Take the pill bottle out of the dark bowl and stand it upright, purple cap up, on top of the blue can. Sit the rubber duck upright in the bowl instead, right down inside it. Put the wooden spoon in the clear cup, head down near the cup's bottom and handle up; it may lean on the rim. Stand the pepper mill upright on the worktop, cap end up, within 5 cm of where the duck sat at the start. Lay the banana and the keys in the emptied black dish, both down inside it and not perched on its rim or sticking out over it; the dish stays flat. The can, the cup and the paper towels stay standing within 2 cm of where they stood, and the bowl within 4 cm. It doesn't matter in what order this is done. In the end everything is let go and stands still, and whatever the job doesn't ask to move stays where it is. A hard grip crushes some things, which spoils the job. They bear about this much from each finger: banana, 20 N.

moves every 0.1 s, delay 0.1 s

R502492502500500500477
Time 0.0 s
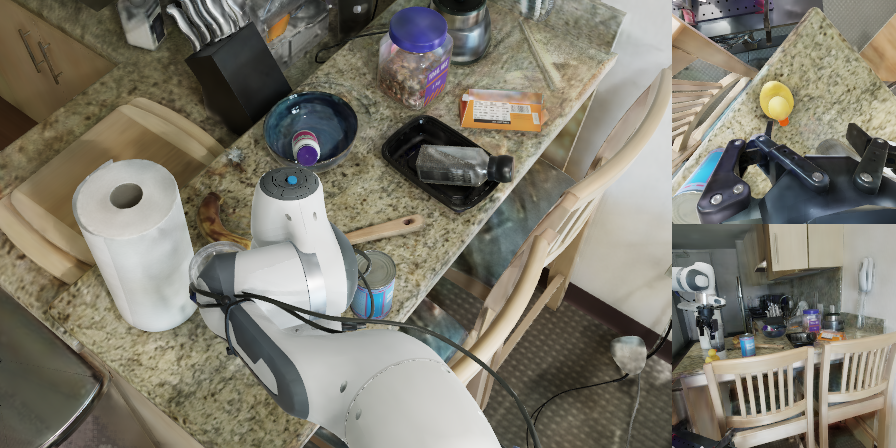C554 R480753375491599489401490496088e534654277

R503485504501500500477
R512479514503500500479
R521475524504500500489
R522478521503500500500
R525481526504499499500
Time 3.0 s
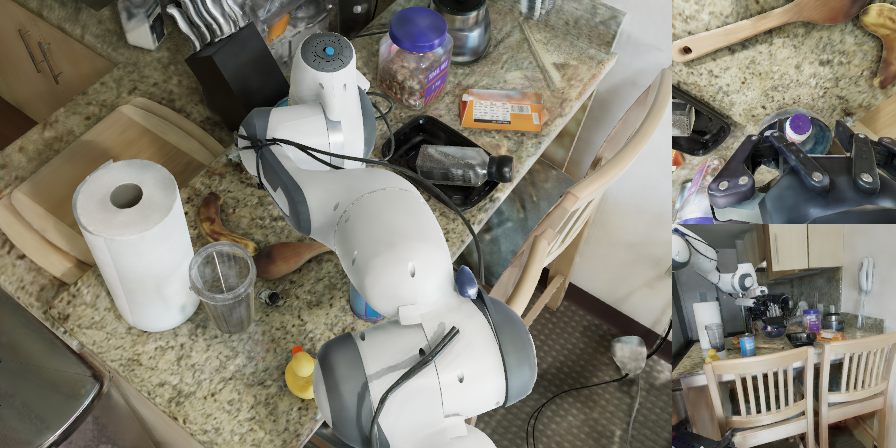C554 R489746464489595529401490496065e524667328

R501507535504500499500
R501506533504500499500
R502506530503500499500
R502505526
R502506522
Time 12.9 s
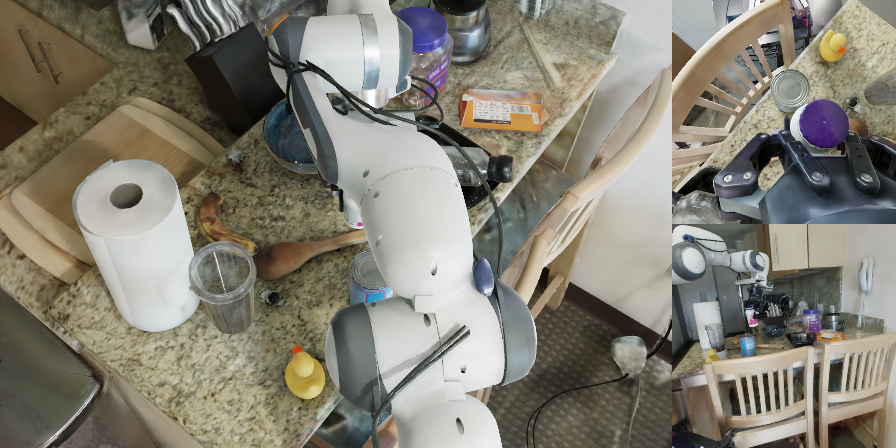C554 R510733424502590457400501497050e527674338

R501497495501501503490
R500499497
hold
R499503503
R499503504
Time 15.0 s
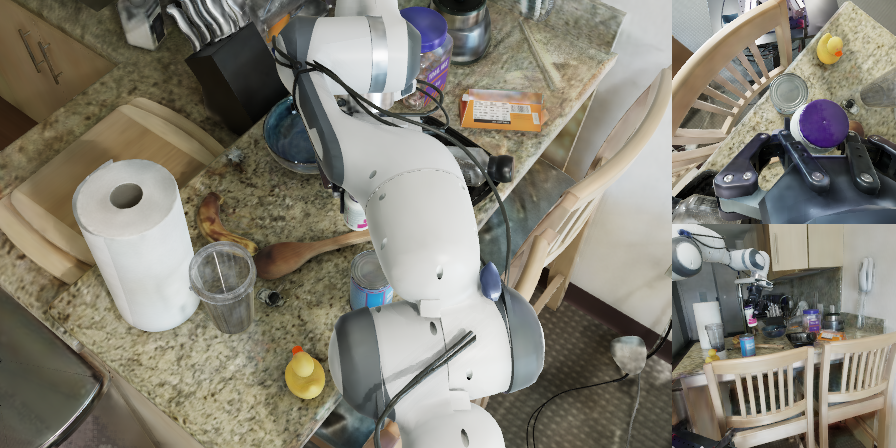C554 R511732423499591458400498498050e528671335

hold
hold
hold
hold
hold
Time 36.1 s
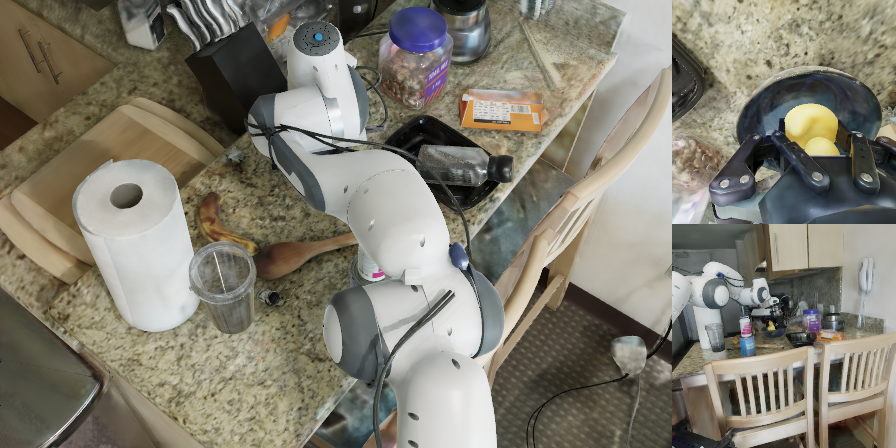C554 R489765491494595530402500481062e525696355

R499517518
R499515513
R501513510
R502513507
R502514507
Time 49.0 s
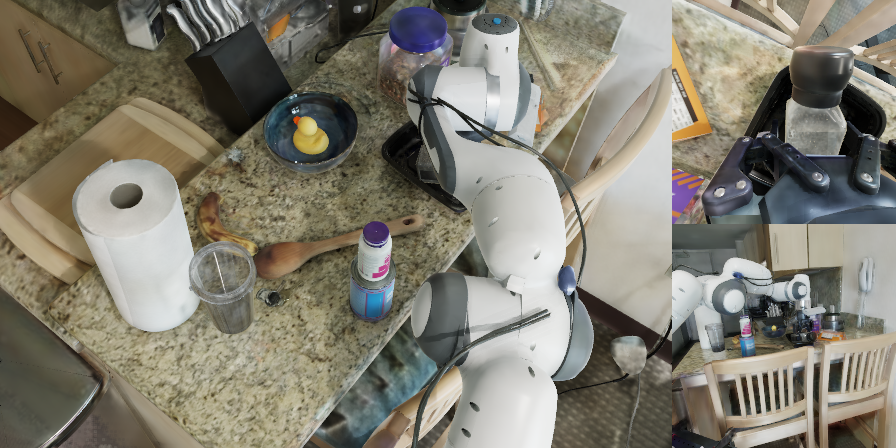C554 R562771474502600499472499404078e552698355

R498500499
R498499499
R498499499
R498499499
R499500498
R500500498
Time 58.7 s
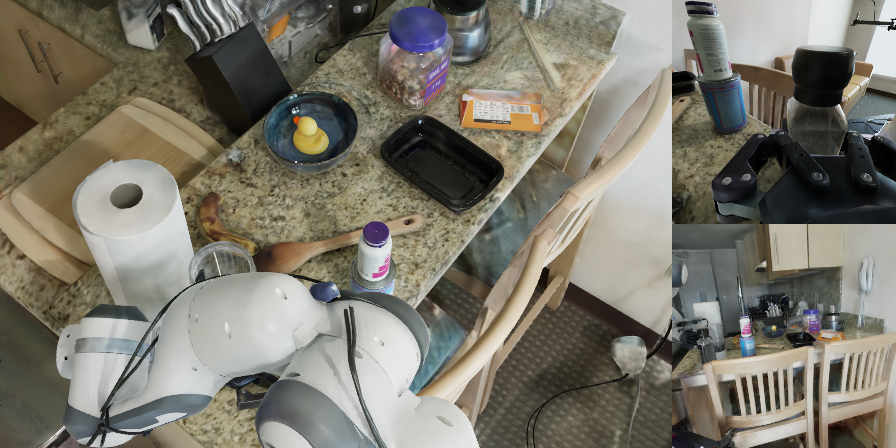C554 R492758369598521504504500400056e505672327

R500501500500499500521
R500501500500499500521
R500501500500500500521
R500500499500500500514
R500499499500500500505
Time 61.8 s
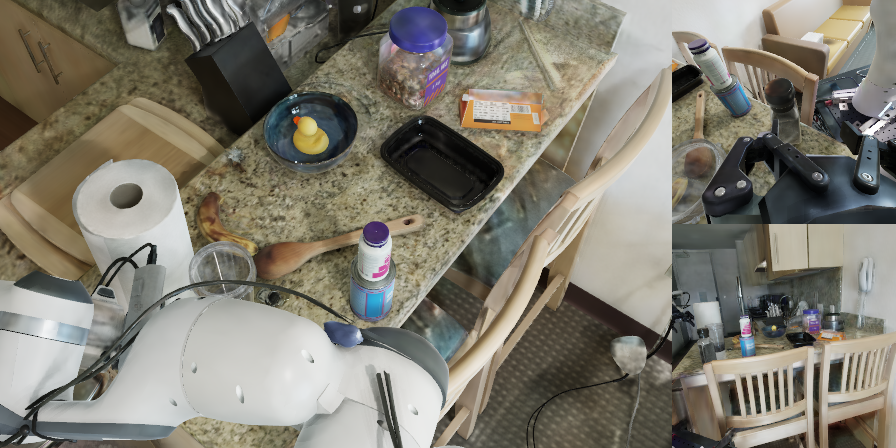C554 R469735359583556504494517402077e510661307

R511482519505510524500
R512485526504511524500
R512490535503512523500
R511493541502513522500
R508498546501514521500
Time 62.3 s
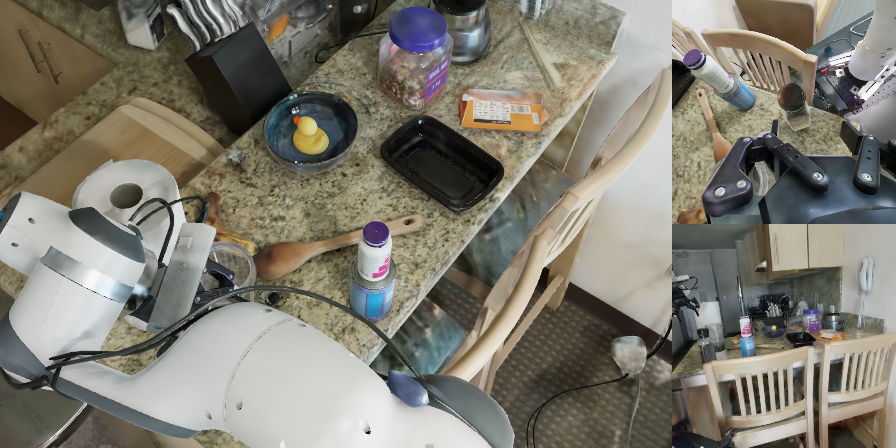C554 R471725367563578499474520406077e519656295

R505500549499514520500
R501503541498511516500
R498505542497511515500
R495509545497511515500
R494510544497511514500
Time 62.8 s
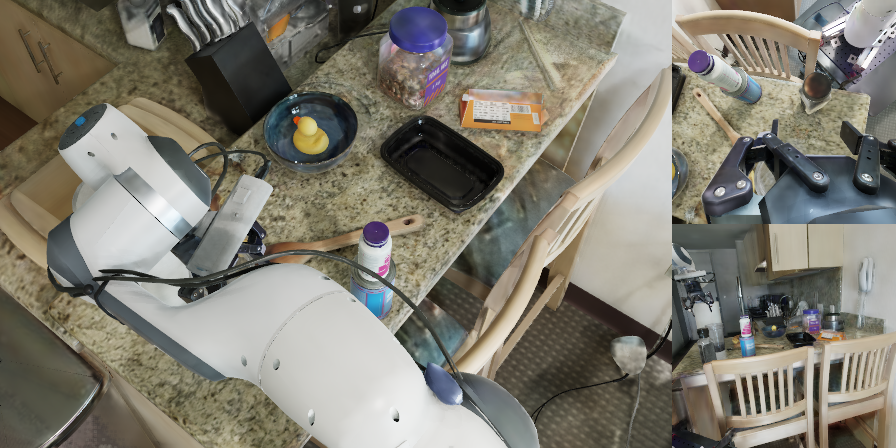C554 R474722381544589492455514412077e521656297

R494513549496512515500
R493514551496513515500
R492515550496514514500
R490517552496515514500
R489519553496515514500
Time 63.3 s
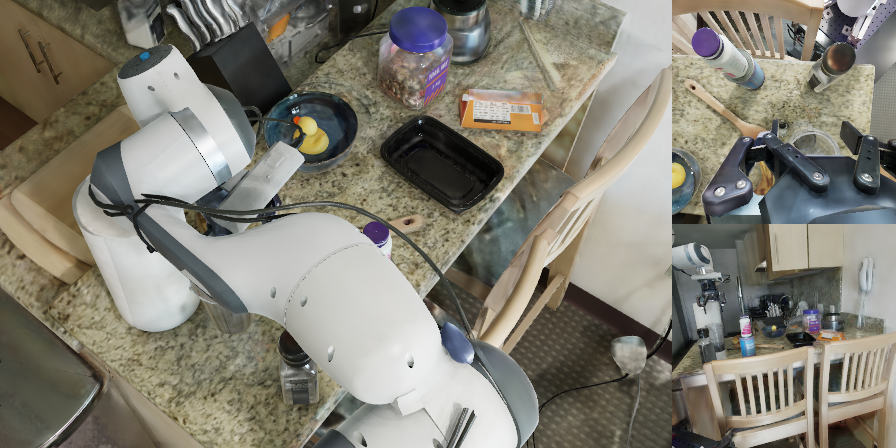C554 R474723395529595486443505418077e522658307

R488519552496515514500
R487522553496515514500
R486524553496516514500
R485525553496516514500
R483528552495516513500
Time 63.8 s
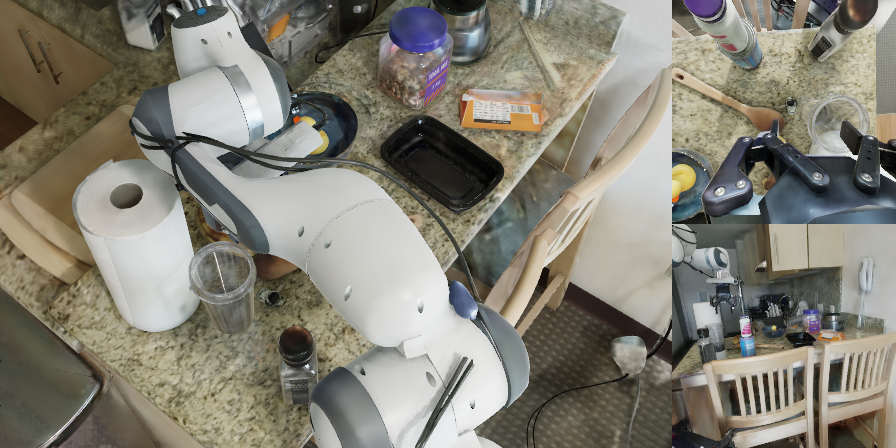C554 R471728412510597480429493430077e523664323

R481531551495516513500
R479533551495516513500
R484528539496512510500
R483529537496512509500
R481531536497512509500
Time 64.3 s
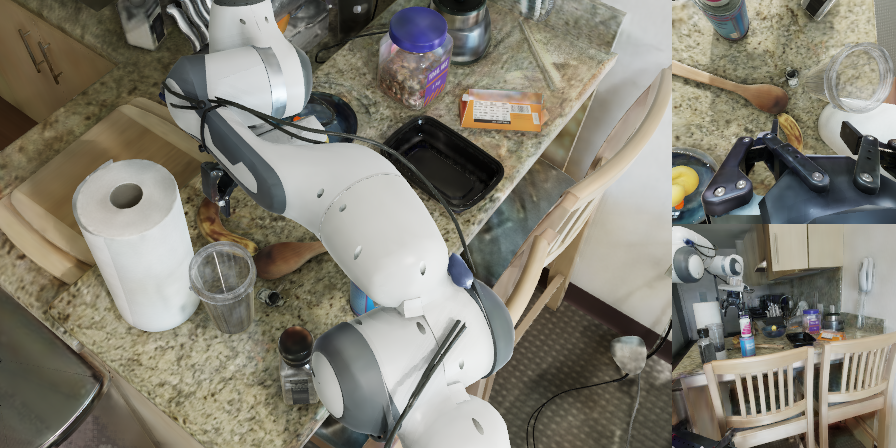C554 R466736427494597476421481442077e523673336

R477534539497514510500
R482530531497511508500
R481534531496511508500
R479536532496511508500
R476539535497513508500
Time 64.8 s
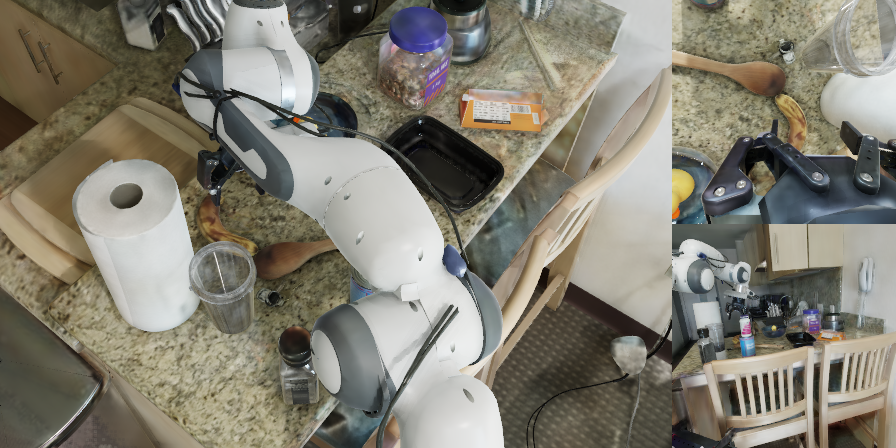C554 R459743436483595476417472451077e522681344

R481534529497510506500
R482535526497510506500
R483533523497509505500
R485531521497509505500
R487530519497508504500
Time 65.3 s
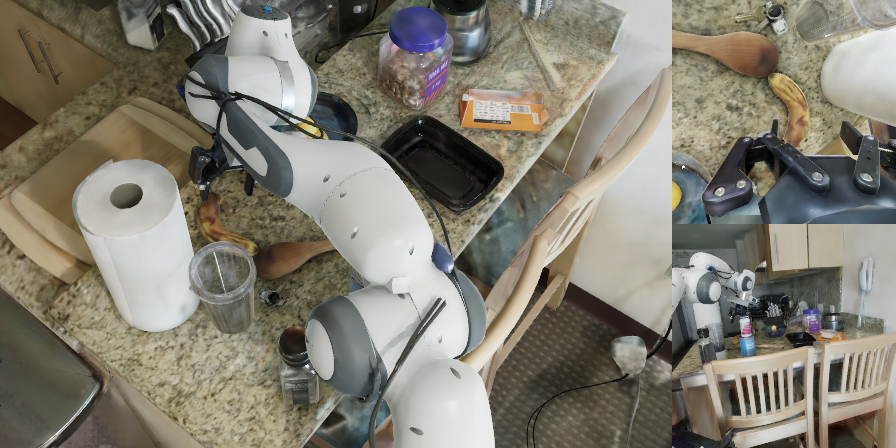C554 R452752443474594476415466460077e520689350

R489528517497507504500
R493523514498506503500
R495521511498505502500
R496520509498504502500
R496521507498504502500
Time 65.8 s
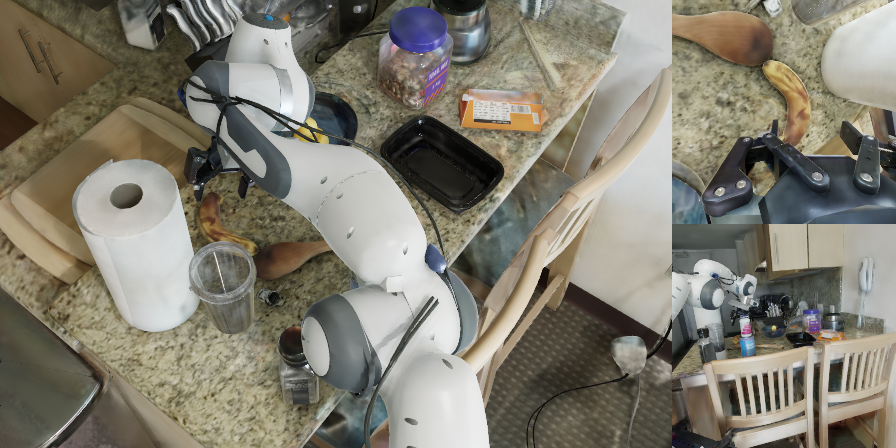C554 R449757446471593476414463463077e519694353

R496522506498504501500
R497524506498504501500
R497524505498504501500
R499521505498504501500
R501519504498504501500
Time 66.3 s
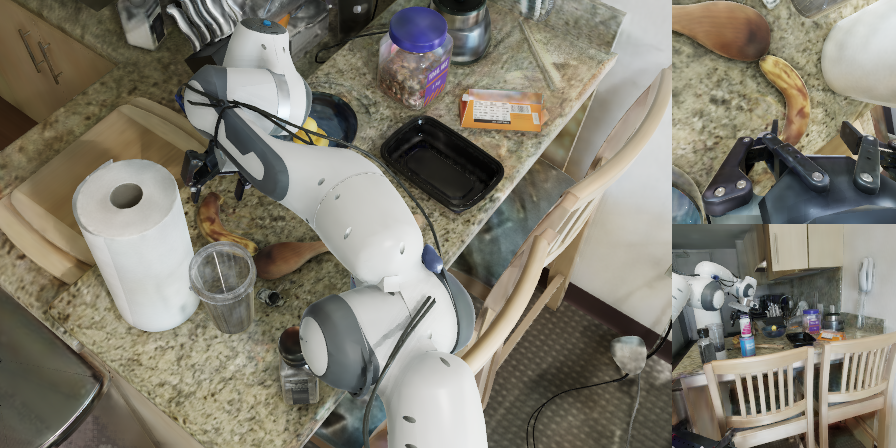C554 R447759447470592476415463464077e518695354

R502517503498503501500
R502516503498503500500
R502516502498503500500
R503516502498503500500
R502514502498503500500
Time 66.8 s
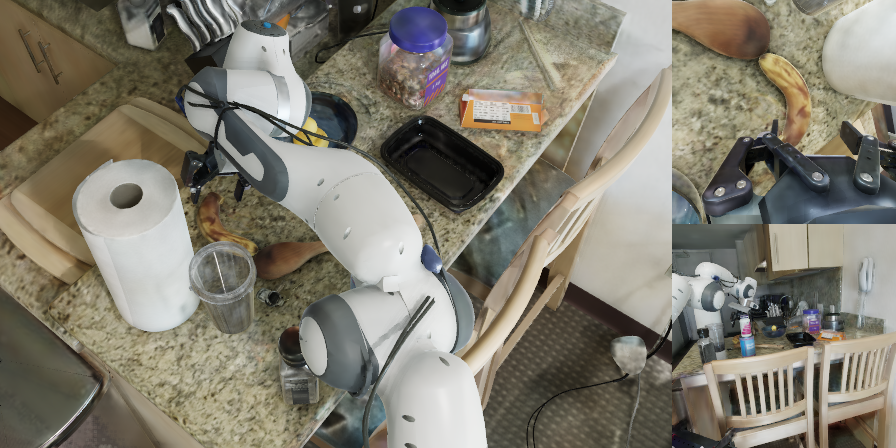C554 R447761447469592476414462465077e518696354

R502510501
R501505500
hold
R500497499
R500497499
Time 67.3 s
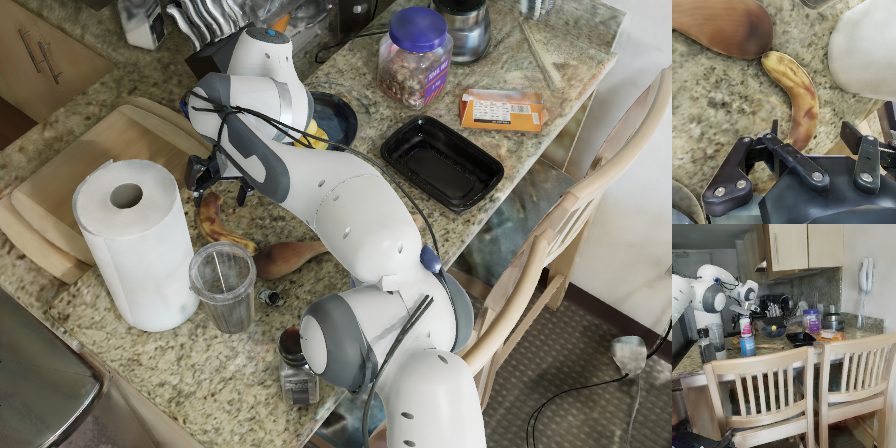C554 R447765448469592476413462467077e518697355

R501497499
R501497499
R501497499
R501497499
R501498499
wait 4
R500505496500497500483
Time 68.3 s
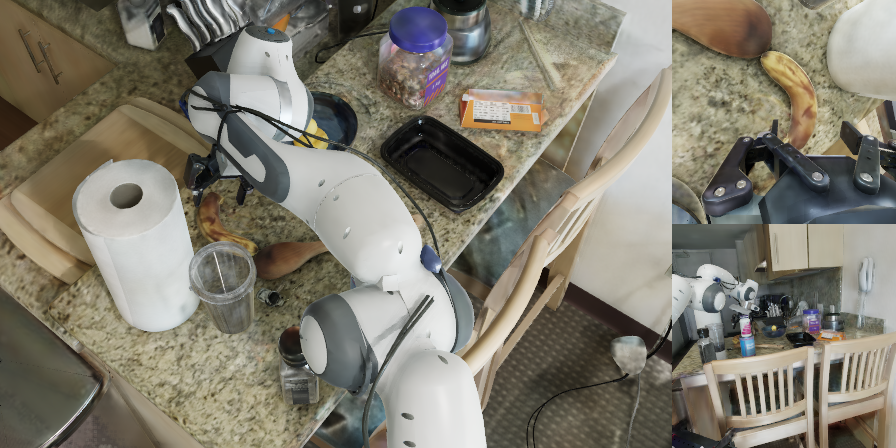C554 R447764448469592476413462467077e518697355

R499509493500494499483
R496517491500493499486
R495521490500492499500
R494522492501493499500
R494521495502494499500
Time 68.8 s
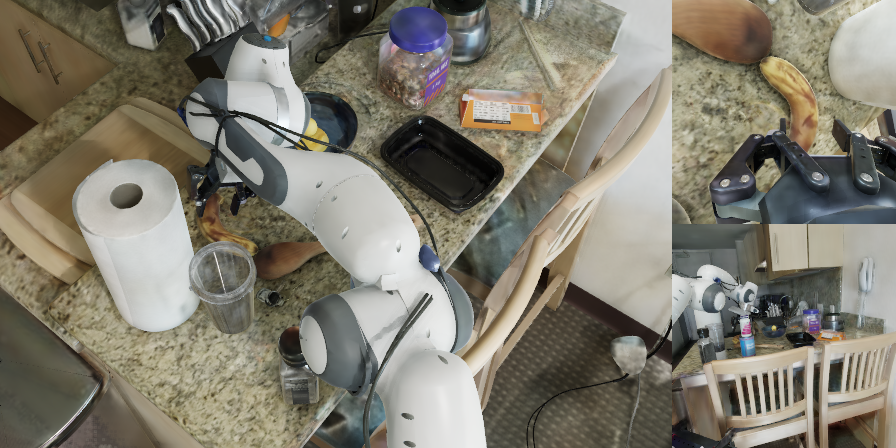C554 R446768445470591473414462465061e518697355

R495517498503495499500
R496514499503496499500
R497512500503496499500
R497511500503496499500
R497511500503496499500
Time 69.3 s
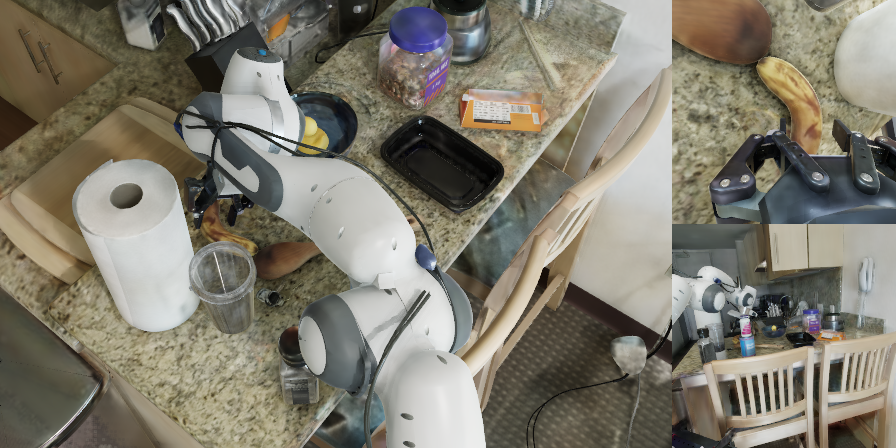C554 R445773443470591472415461464061e518697355

R497511499503497499500
R497511499503497499500
R498508500502497499500
R499504501502497499500
R499502502503497499500
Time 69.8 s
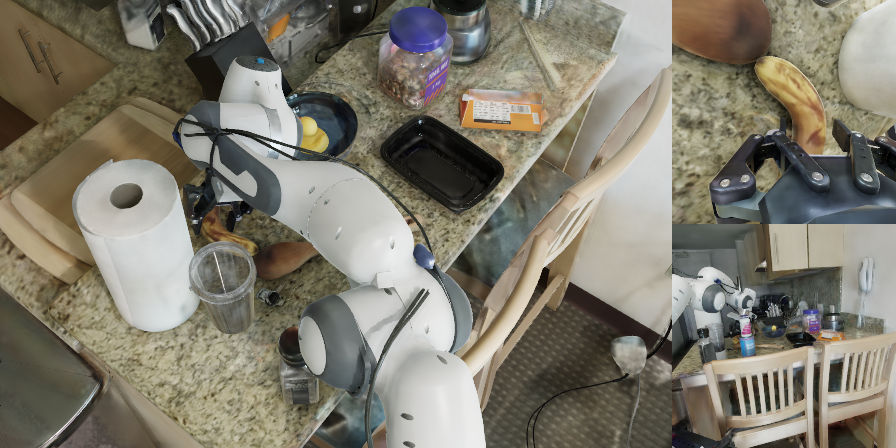C554 R444776442470591472415462464061e518697355

R499501502503497499500
R499501502503497499500
R500501501502497499500
hold
hold
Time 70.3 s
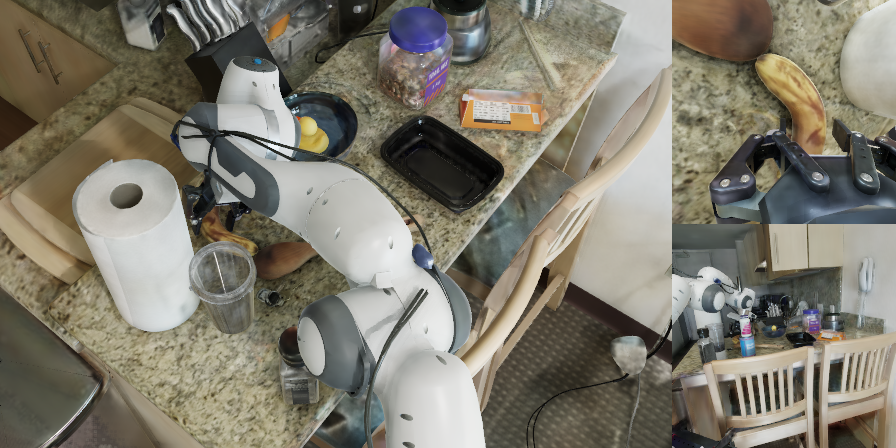C554 R444776443471592473416462462061e517697354

hold
hold
hold
R500500501500500500475
R500500501500500500475
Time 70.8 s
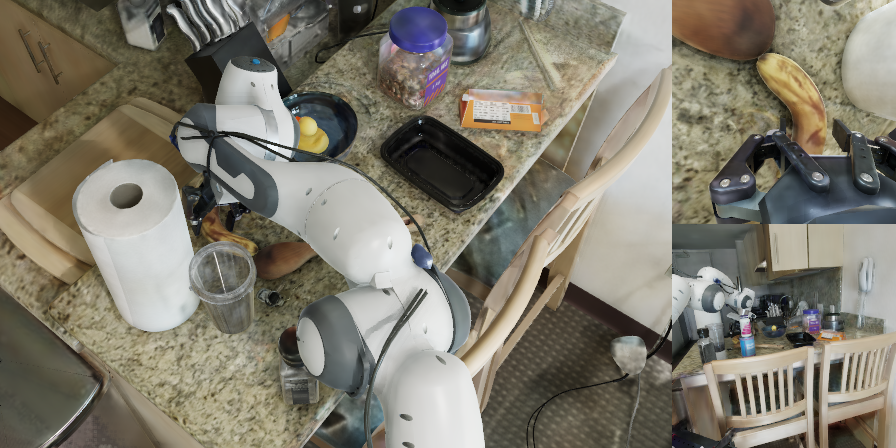C554 R444776443472592473416463460059e517697354

R500500501500500500478
R500501501500500500488
hold
hold
hold
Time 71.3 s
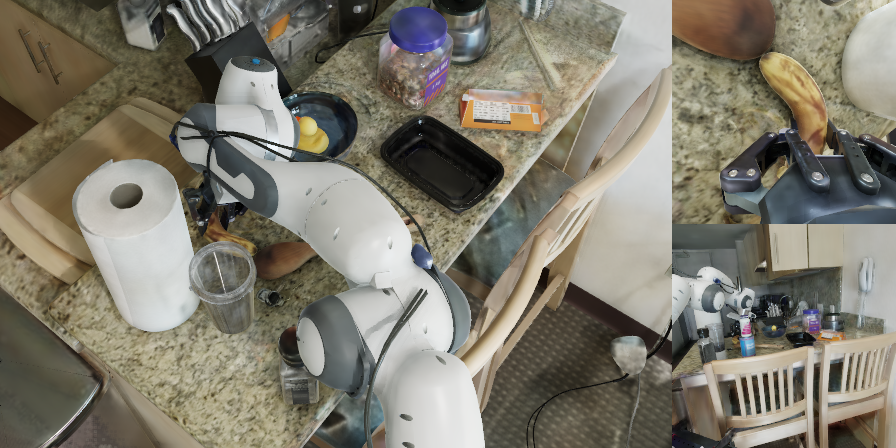C554 R444776443472592474416463460037e517697354

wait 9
R502492501500501500500
R503483501500503500500
R511476504500509500500
R519469505499515500500
R528466506499522500500
R534467504498527500500
R537471501498529500500
R538475498498530500500
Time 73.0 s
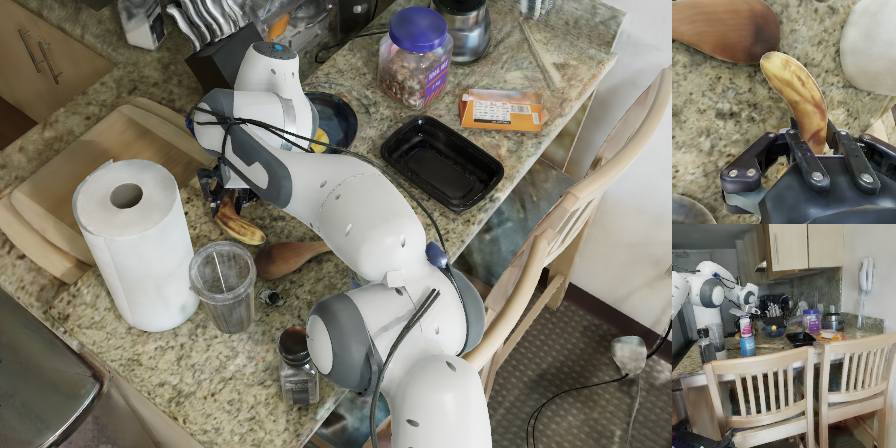C554 R451769449468593480410464476036e521692352

R538478496498531500500
R537480494497531499500
R537482494497531499500
R537483494498531500500
R536485495498532500500
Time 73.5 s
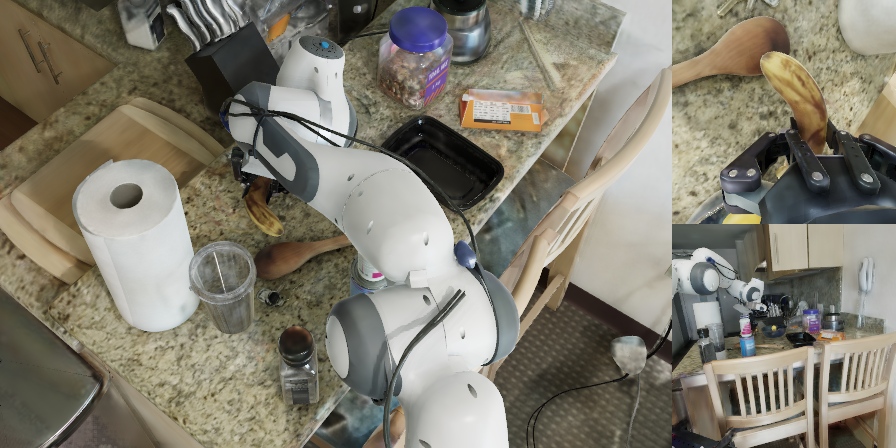C554 R464764453464593490407465506036e526682346

R536486495498532501500
R536487496498531501500
R536488497499531501500
R536489498499531501500
R535490498499531501500
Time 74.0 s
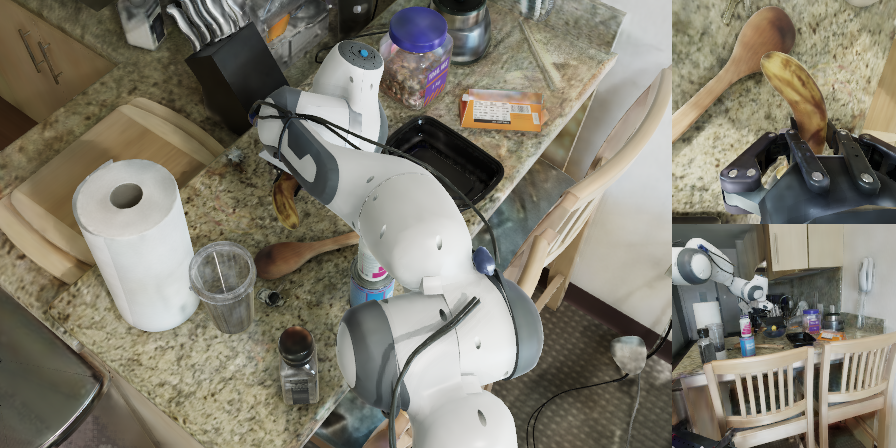C554 R480761458464593505416466541036e530675339

R534491498499531502500
R534491499499531502500
R533491500499531502500
R533491500499531502500
R533492501499531502500
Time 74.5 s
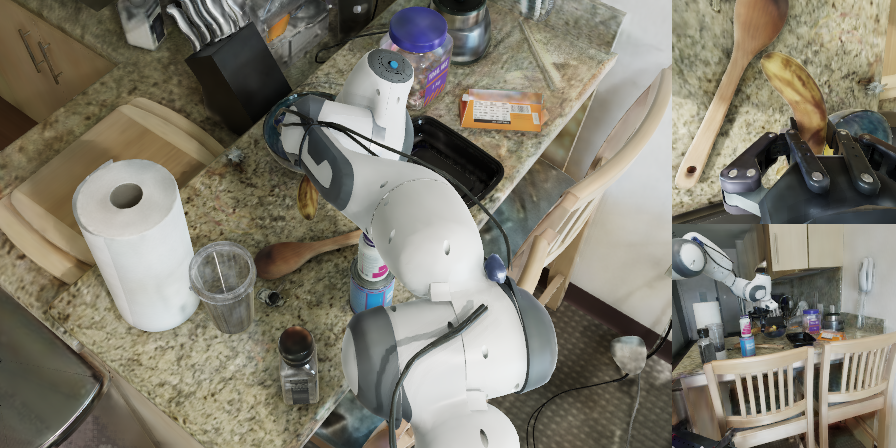C554 R494760462469593518435466568036e531671335

R533493501500531502500
R532493502500531502500
R532494502500531501500
R532494503500531501500
R532494503500530501500
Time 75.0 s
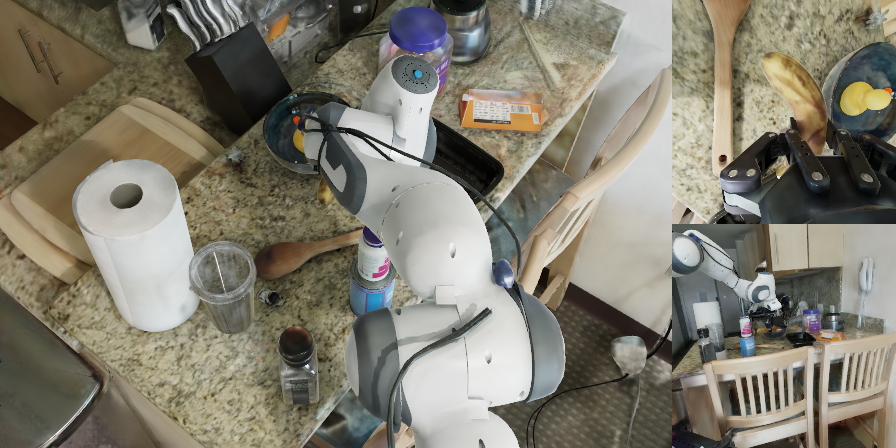C554 R509759467476593528465465587036e532669333

R532494504500530501500
R532494504500530501500
R532495505500530501500
R532496506500530501500
R532497507500530501500
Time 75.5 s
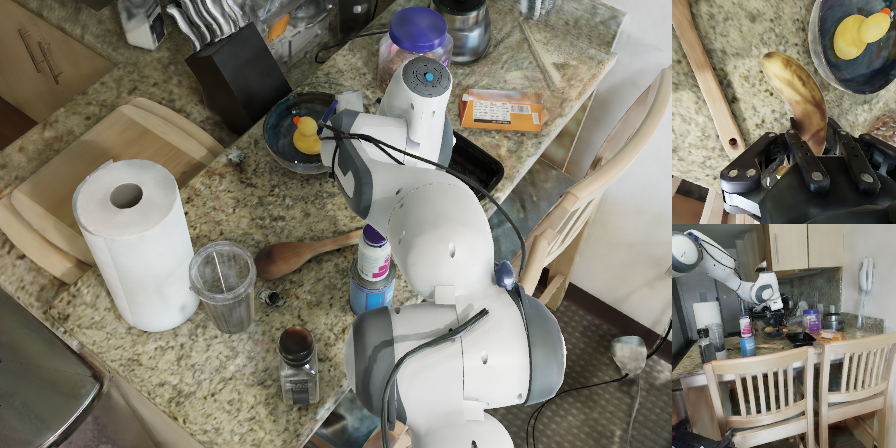C554 R523758471488593535497464593036e532669333

R531498509500530501500
R531499512501531501500
R531499516501531501500
R531499518501530501500
R531500520501530501500
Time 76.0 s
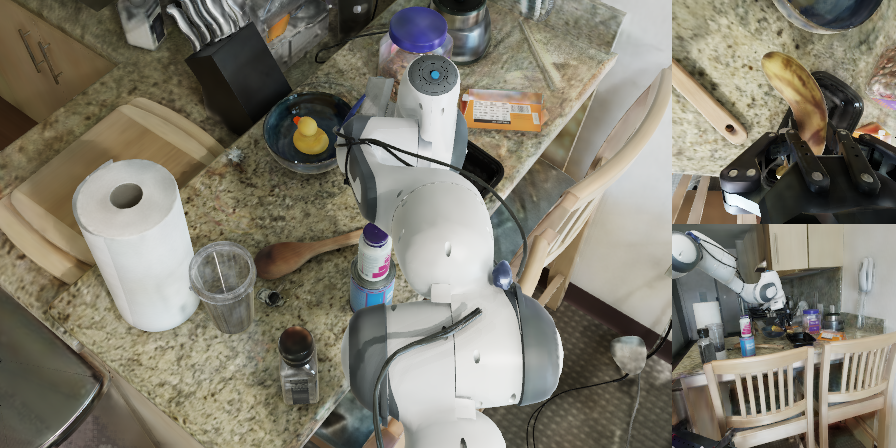C554 R537758474502593537530464588036e531670334

R531501519501530501500
R531502519500530501500
R530503517499530501500
R530504517499529501500
R524508515499525501500
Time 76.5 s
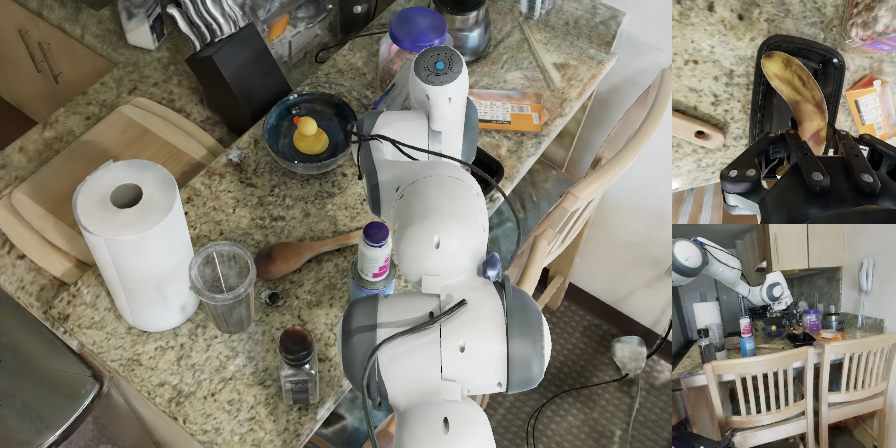C554 R551758479514592536559463572036e530675339

R519512513499521500500
R510520509499514500500
R503524506499509500500
R498525504499506501500
R497521504500505501500
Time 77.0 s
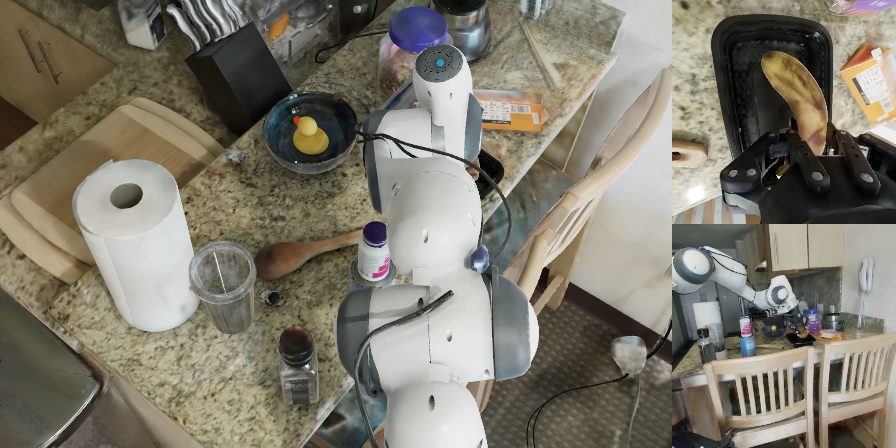C554 R558765482521592532570463560036e529680345

R497516505501504501500
R497512505501503501500
R497510505501503501500
R497509504502503501500
R497509504502503501500
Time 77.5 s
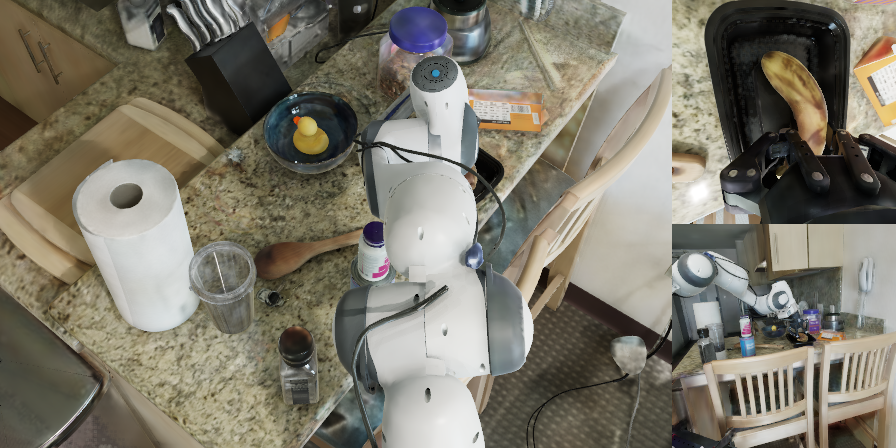C554 R558771482522593531571463560036e529683347

R496510504502503501500
R496509502501503502500
R496506502501503502500
R496503502501503502500
R496501502501503502500
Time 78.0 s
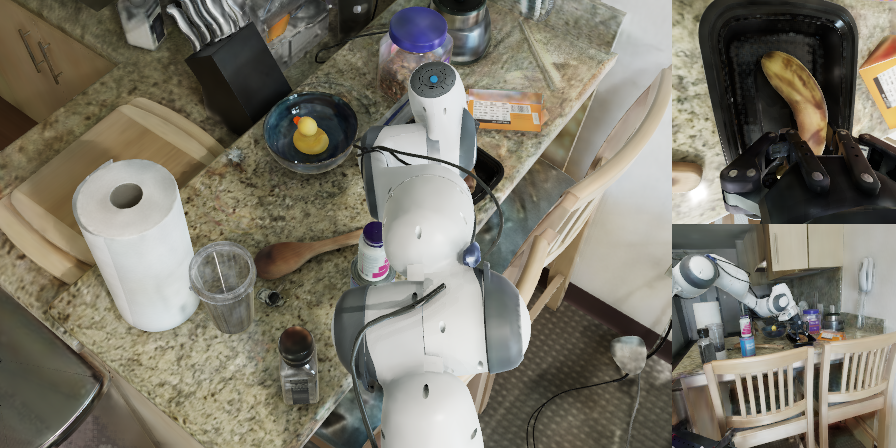C554 R558774482522592531571463560036e528684348

R496500502502503502500
R496500502502503502500
R496500502
R497501501
R497501500
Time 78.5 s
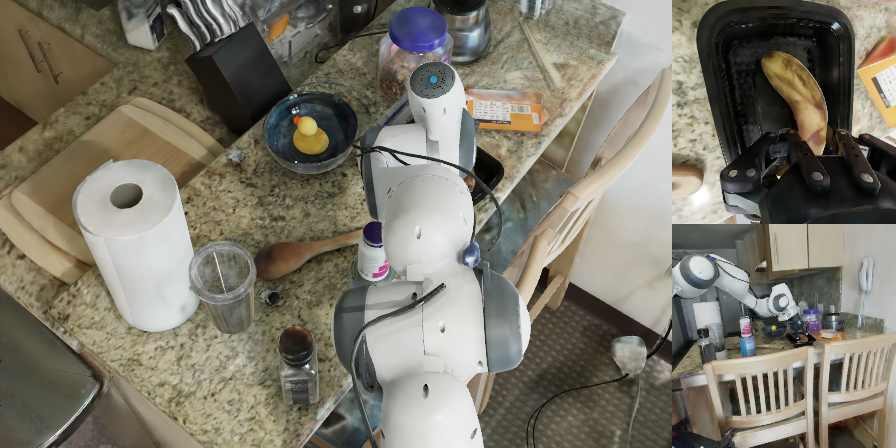C554 R557774483522592532573463558036e528684348

R498501500
R498501500
hold
hold
hold
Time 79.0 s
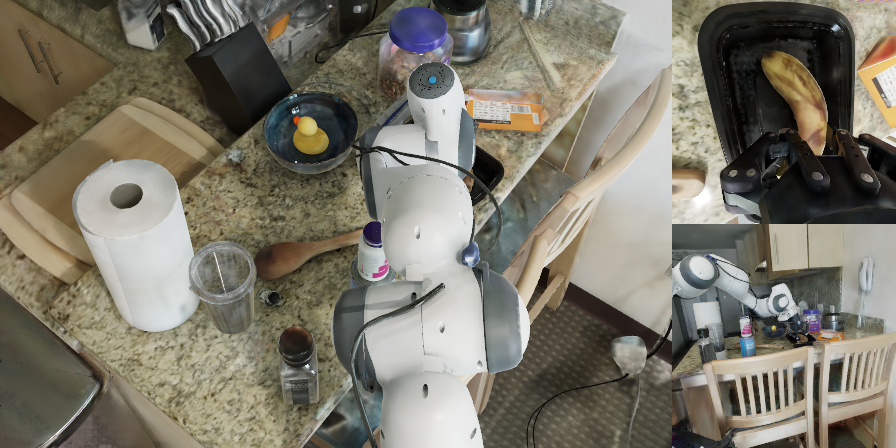C554 R557774483522592532573463557036e528684348

hold
hold
hold
R501500499499499500510
R501500499499499500510
R501500499499499500508
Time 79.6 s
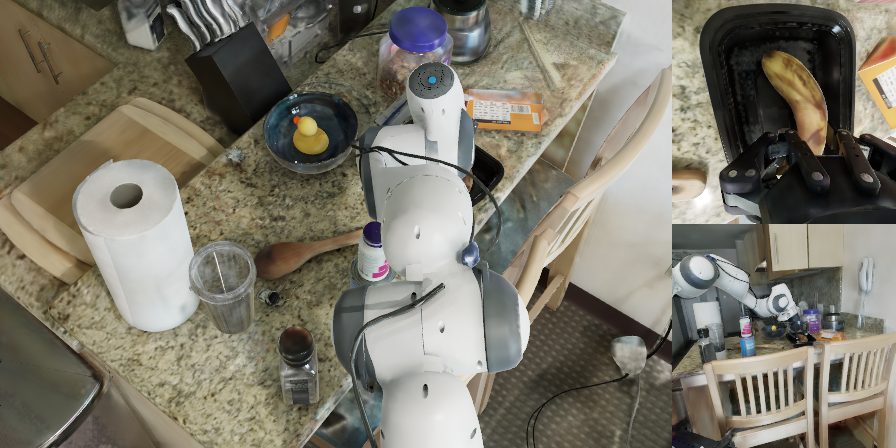C554 R557774483522592532573463557038e528684348

hold
hold
hold
hold
hold
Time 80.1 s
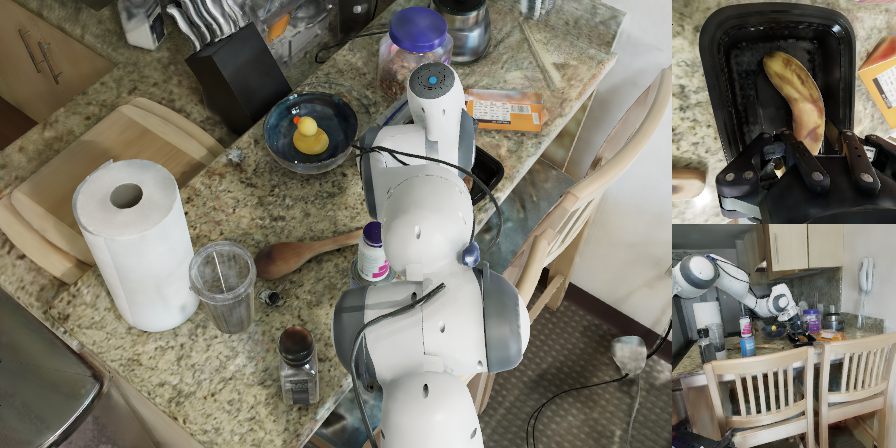C554 R557774483522592532573463557046e528684348

hold
hold
hold
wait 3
R497490496
R495480493
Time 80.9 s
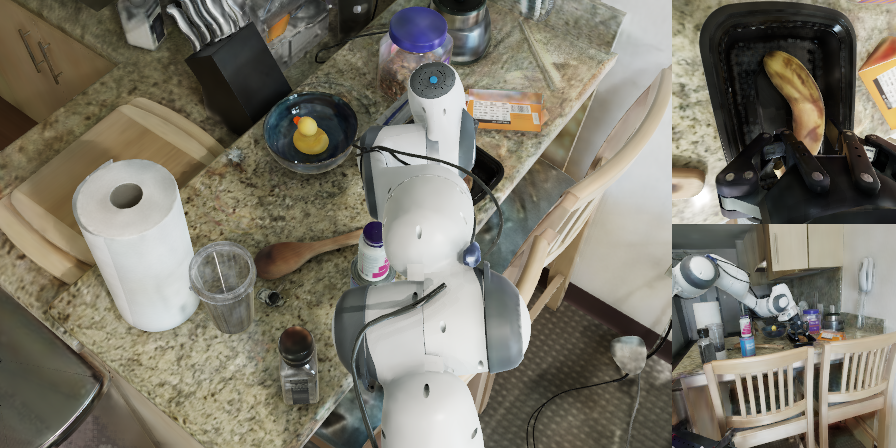C554 R557774483521592532573463558046e529684348

R489473487499496501500
R483468482498491501500
R475471475496484502500
R470476469494479503500
R467482465492476504500
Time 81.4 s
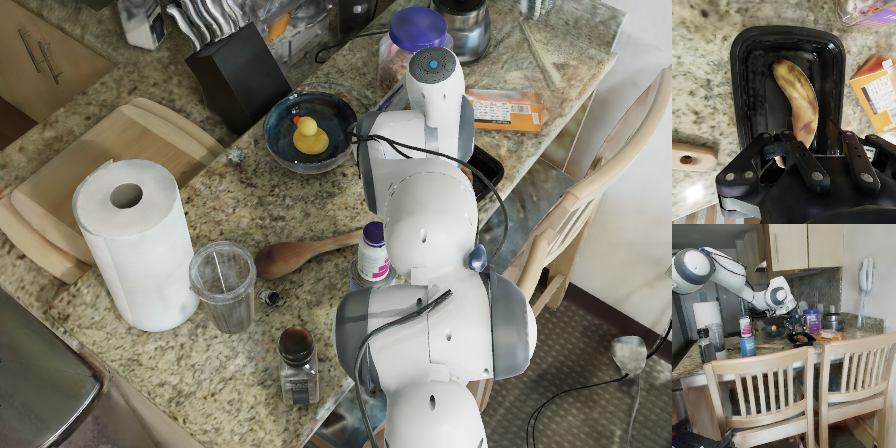C554 R552764481517593532567465566046e529680344

R468487464492475505500
R468490463492474505500
R468493463493474504500
R468496463493474504500
R468498462493474504500
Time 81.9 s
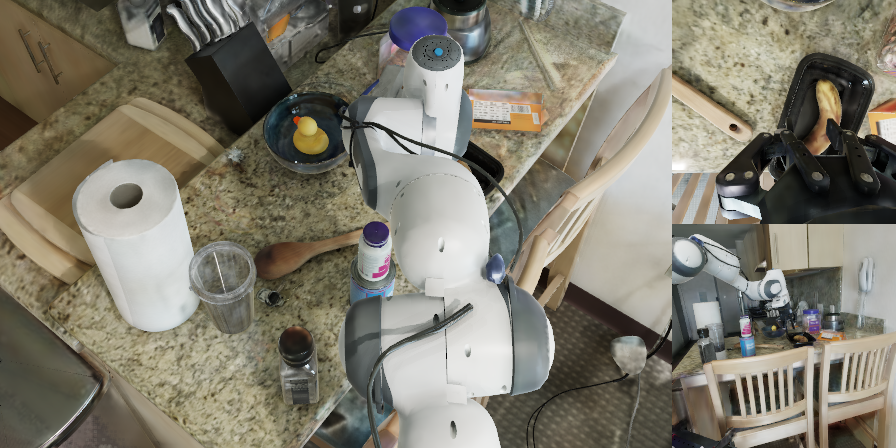C554 R539758472502596526542475587046e531673337

R468500462493474504500
R469501462493474503500
R469502462493475503500
R469503462493475503500
R470504462493475503500
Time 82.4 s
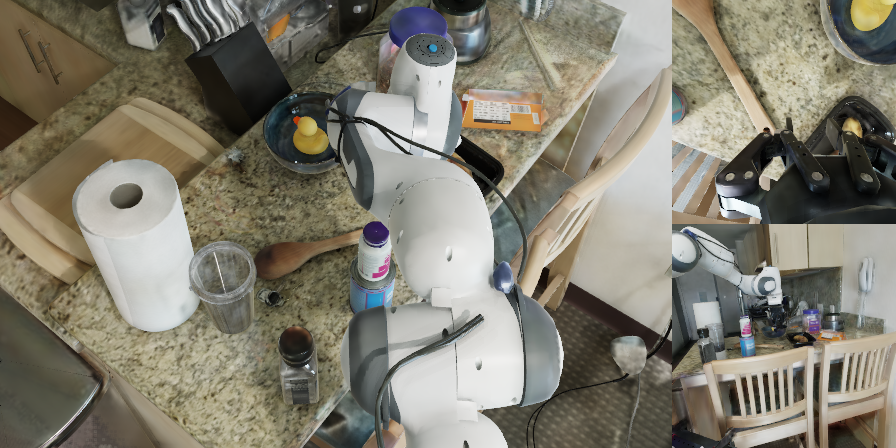C554 R525757461490598516510485598046e531669333

R471504463493475503500
R471504463493475503500
R472505464493475504500
R472505464493475504500
R473505464493475503500
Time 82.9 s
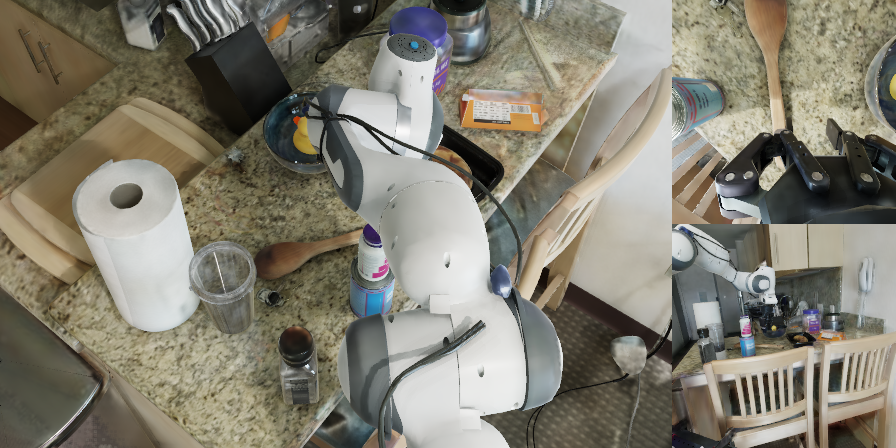C554 R512757451483598504479493598046e531668330

R473506465494476503500
R473505466494476503500
R473506466494476503500
R474506466494475503500
R474506467494475503500
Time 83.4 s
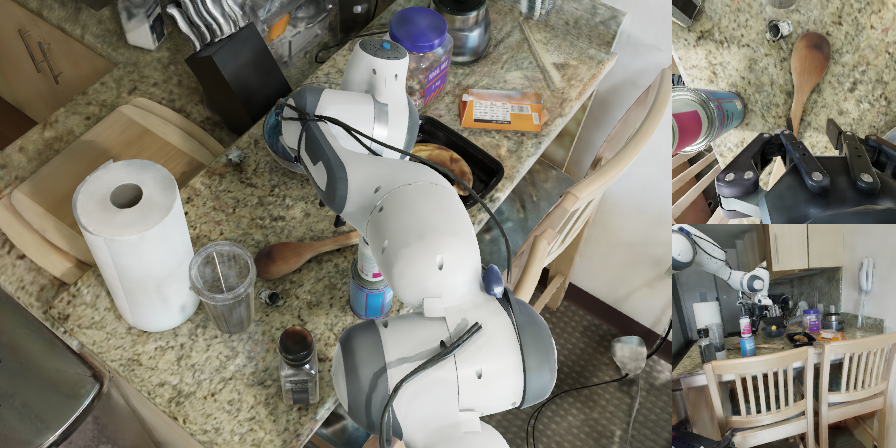C554 R498757438479597487444499583046e529667329

R474506467494476503500
R474506468494476503500
R474506469494476502500
R474508469495476502500
R476509472495477502500
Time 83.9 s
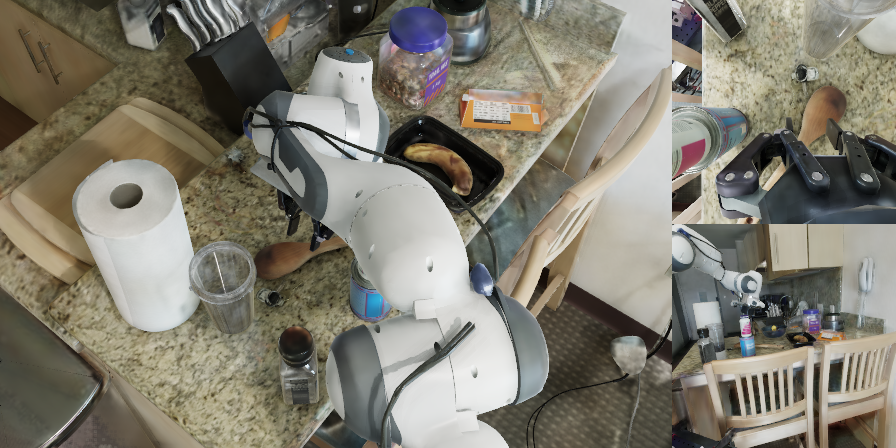C554 R486758424480594472419500559046e527667329

R484510481497483501500
R490512485497486500500
R494515488498489499500
R495516489498490498500
R496517490498492497500
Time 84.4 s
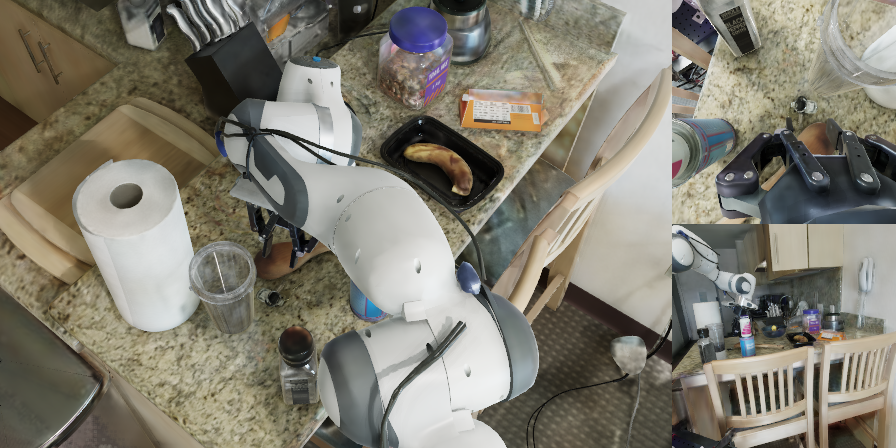C554 R478758416482592464408498540046e525667329

R499518492499495497500
R503519495499497496500
R506519496500499496500
R507520496500500496500
R507520496501500496500
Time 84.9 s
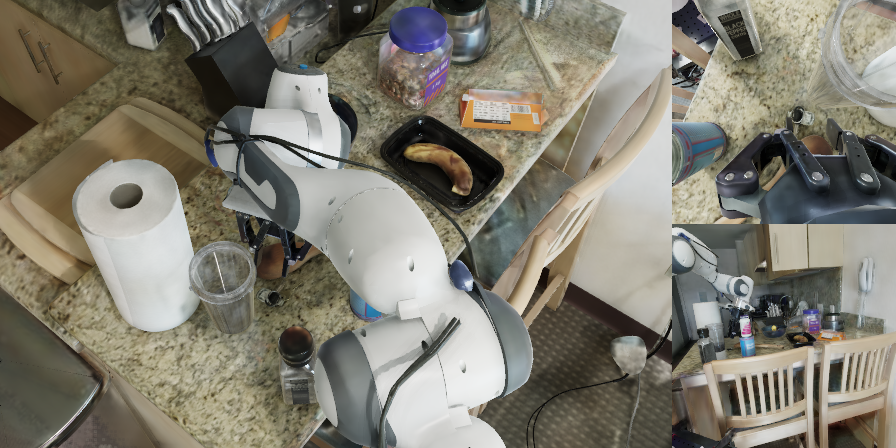C554 R474761412484590461405497532046e524668330

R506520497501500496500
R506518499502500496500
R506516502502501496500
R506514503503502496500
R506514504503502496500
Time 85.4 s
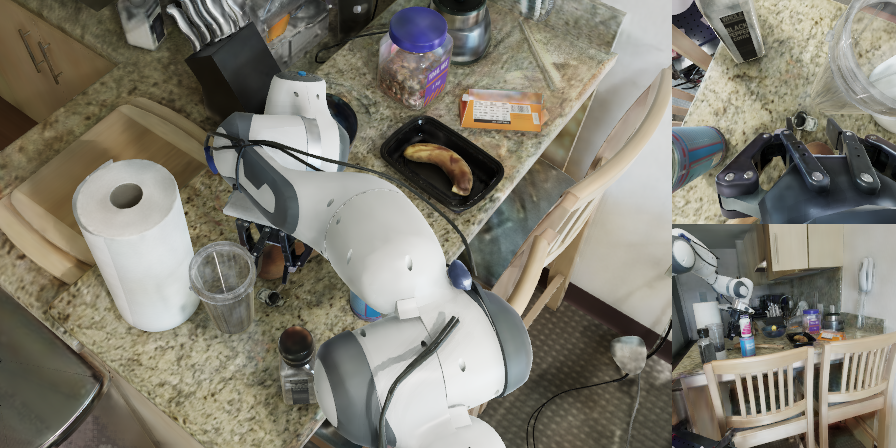C554 R474762410484590459405497530046e524668330

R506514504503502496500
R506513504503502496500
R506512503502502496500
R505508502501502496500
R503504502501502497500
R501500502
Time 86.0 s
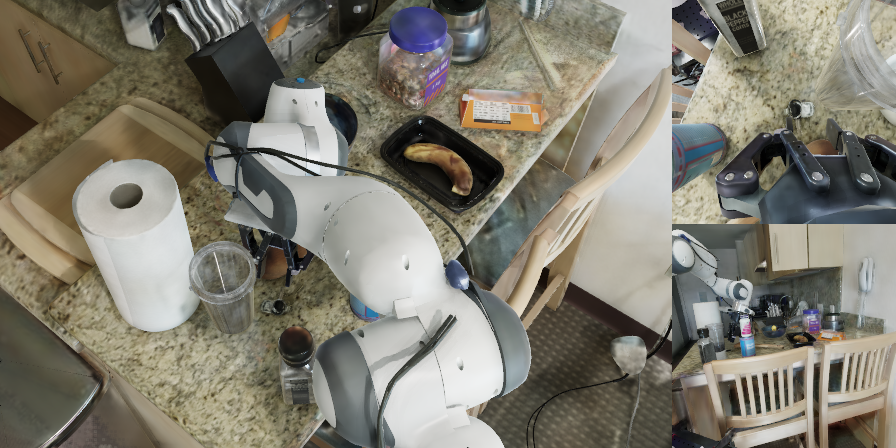C554 R475766411486591461405499531046e524668330

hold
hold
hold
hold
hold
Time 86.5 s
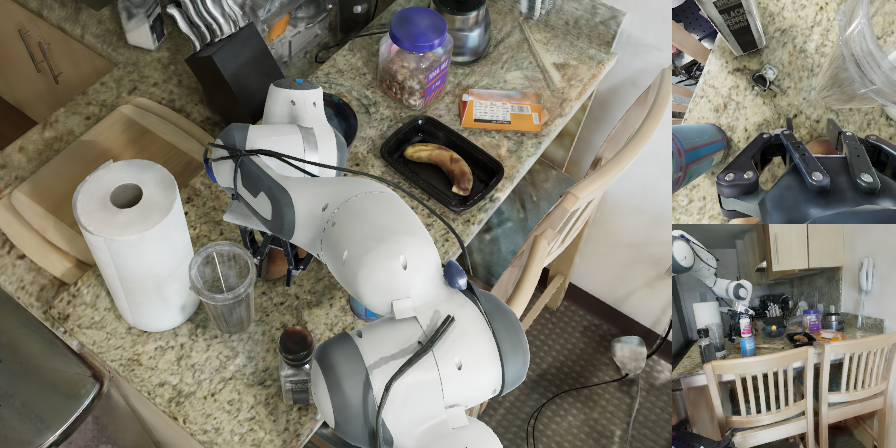C554 R476766411487591461405500532046e523668329

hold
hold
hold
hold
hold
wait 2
